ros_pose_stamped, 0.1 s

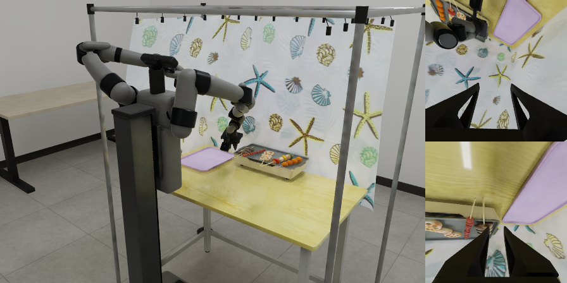R 515 20 125, 39 19 -90, -26 96 9, 27. L 308 112 465, 75 13 -65, -35 91 -23, 60. Camera -1026 -1118 858, 72 60 -34, 64 -77 0
right_pose: {position: {x: 0.5154, y: 0.0202, z: 0.1248}, orientation: {x: -0.120, y: 0.968, z: 0.073, w: 0.208}}
right_gripper: {position: 0.0269}
left_pose: {position: {x: 0.3080, y: 0.1118, z: 0.4646}, orientation: {x: -0.213, y: 0.884, z: -0.028, w: 0.416}}
left_gripper: {position: 0.0597}

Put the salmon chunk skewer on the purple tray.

right_pose: {position: {x: 0.5213, y: 0.0144, z: 0.1258}, orientation: {x: -0.088, y: 0.971, z: 0.076, w: 0.207}}
right_gripper: {position: 0.0283}
left_pose: {position: {x: 0.3081, y: 0.1118, z: 0.4647}, orientation: {x: -0.213, y: 0.883, z: -0.028, w: 0.417}}
left_gripper: {position: 0.0604}
